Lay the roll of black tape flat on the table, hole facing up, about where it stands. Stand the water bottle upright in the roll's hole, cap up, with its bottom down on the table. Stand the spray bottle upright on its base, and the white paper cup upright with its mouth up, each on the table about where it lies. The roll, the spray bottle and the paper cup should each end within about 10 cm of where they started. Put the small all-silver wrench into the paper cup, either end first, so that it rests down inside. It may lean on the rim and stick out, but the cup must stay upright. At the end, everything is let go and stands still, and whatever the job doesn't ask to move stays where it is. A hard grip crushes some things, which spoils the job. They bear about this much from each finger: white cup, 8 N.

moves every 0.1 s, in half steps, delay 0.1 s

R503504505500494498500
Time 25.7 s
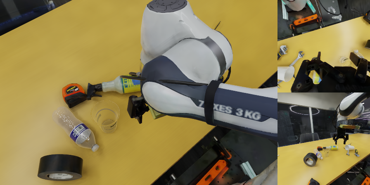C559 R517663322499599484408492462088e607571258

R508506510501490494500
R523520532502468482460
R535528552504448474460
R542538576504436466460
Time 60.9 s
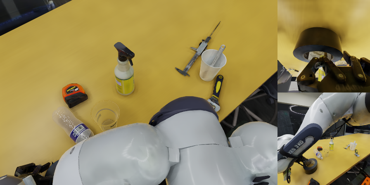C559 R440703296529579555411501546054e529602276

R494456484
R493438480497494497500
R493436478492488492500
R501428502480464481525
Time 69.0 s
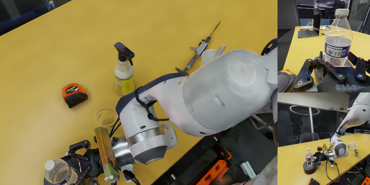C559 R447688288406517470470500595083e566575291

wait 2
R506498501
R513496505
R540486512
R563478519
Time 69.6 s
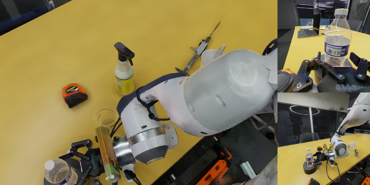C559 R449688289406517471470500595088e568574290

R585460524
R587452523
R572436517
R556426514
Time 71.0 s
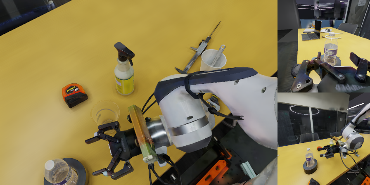C559 R470670295406516470470500595088e594568272

hold
hold
hold
hold
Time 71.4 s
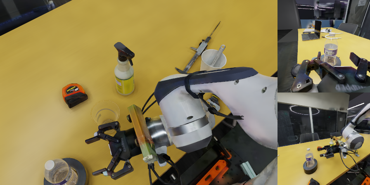C559 R470670295406516470470500595088e594568272

hold
hold
hold
hold
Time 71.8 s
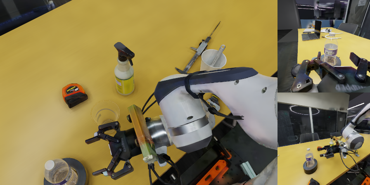C559 R470670295406516470470500595088e594568272

done
